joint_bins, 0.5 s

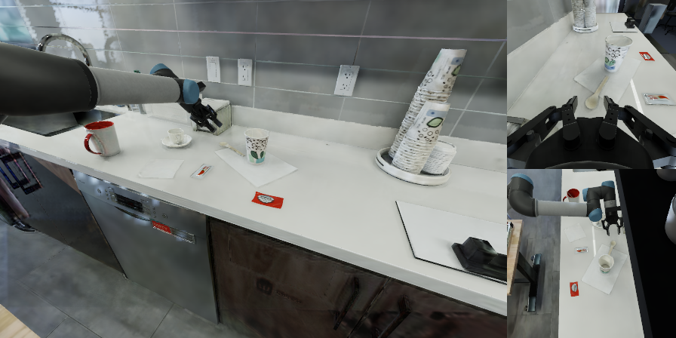R joints -177 -35 47 -106 -140 85, 846 -12 82, 9 -76 -64, -99 -11 -1, 54. Camera 155 -443 385, 79 30 -53, 37 -93 3

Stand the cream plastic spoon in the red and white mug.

128 128 127 128 128 128 162
